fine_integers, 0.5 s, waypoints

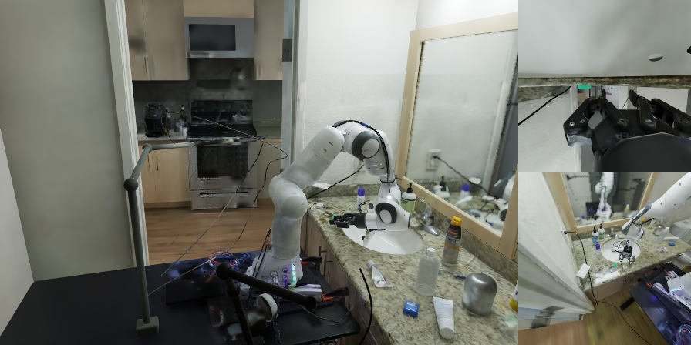R 339 256 23, -67 71 -23, -73 -68 2, 56. Camera -408 -1120 744, 25 92 -30, 97 -26 0
33903,25581,2333,-19622,8763,15648,5623

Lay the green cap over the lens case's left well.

34431,26456,7944,-21169,15334,13456,5570
